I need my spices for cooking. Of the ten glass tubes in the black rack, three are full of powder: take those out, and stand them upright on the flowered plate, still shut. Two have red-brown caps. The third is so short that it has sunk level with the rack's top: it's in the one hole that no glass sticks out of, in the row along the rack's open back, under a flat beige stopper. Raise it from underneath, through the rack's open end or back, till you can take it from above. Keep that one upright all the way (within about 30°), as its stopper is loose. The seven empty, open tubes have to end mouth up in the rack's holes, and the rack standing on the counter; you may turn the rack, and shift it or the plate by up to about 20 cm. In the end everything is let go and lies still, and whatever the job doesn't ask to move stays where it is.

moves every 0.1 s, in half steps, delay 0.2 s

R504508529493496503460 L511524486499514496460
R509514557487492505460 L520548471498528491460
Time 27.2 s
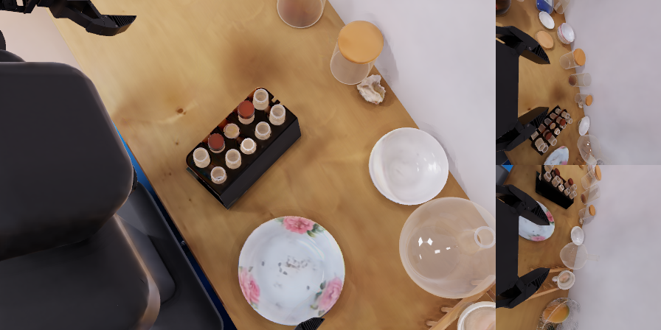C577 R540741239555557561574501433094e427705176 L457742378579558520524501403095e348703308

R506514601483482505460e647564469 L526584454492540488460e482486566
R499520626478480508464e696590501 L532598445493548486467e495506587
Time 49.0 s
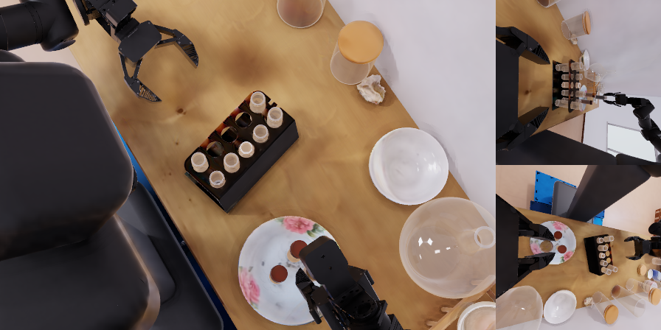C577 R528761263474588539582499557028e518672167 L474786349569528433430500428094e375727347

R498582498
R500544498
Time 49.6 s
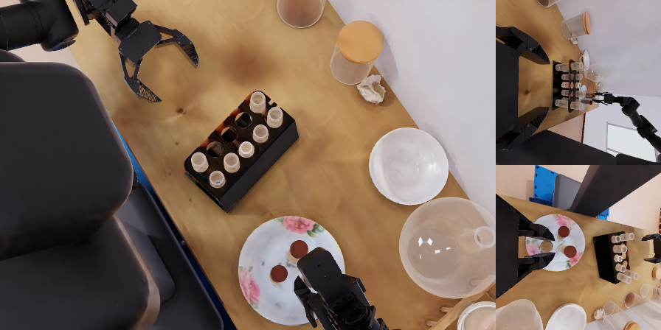C577 R528780262473588539582500557028e520680170 L474786349569528433430500428094e375727347

hold
hold
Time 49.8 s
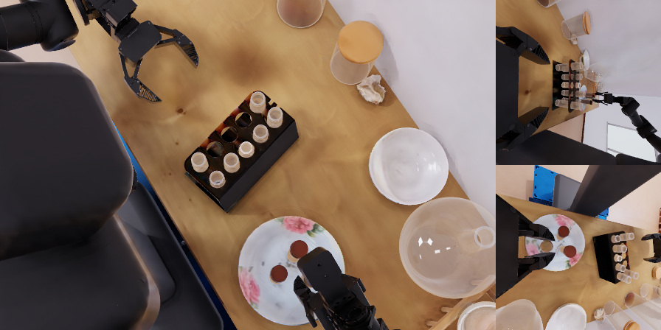C577 R528780262473588539582500557028e520680170 L474786349569528433430500428094e375727347

hold
hold
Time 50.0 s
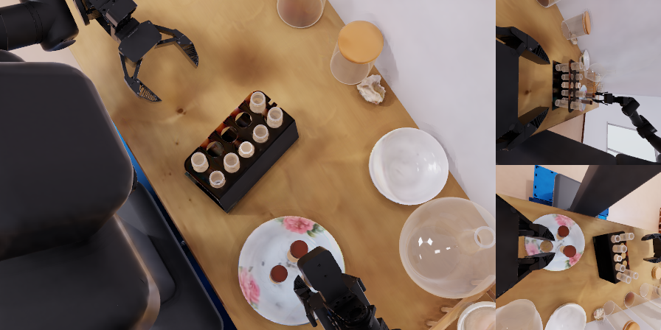C577 R528780262473588539582500557028e520680170 L474786349569528433430500428094e375727347

hold
R497522504
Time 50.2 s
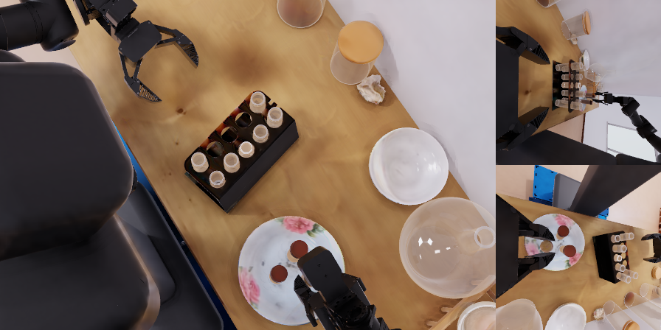C577 R528780262473588539582500557028e520680170 L474786349569528433430500428094e375727347

R494544509
R490542508
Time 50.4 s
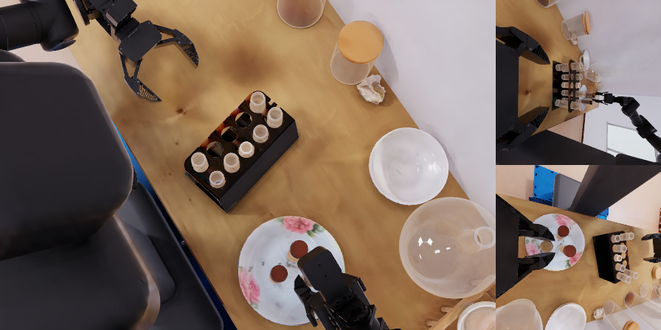C577 R528781263473588539582500557028e520681170 L474786349569528433430500428094e375727347

R493530505
R497524504
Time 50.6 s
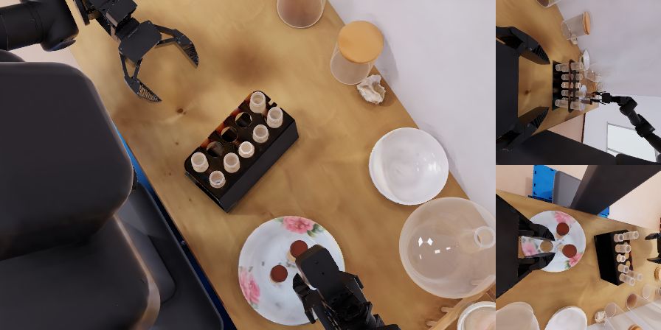C577 R527785264473588539582500557028e521683172 L474786349569528433430500428094e375727347

R498522502
R498512500500500500514
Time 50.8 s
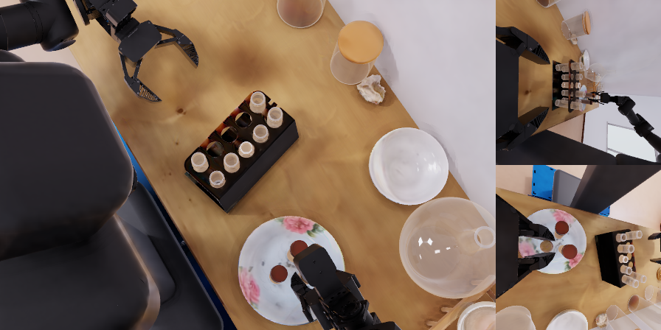C577 R527788264473588539582500557028e521685173 L474786349569528433430500428094e375727347

R498504500500500500512
R498502500500500500511
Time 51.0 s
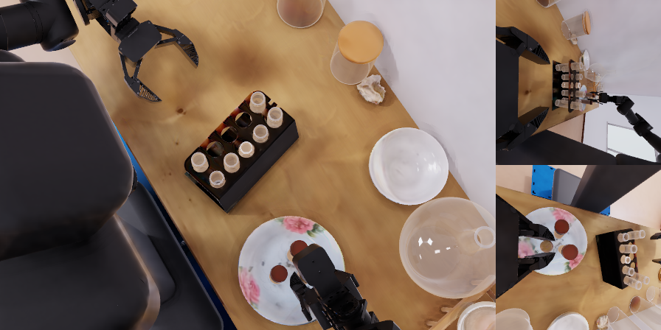C577 R527789264473588539582500557028e521686174 L474786349569528433430500428094e375727347

R500502500500500500505
hold
